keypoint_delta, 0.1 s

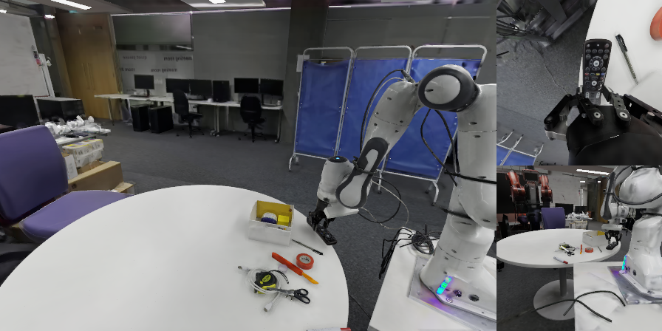R 339 635 881, -2 99 11, -95 2 -30, 49. Camera 681, 1 37 93, 100 -4 0

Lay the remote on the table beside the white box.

R495515503460501490536499515
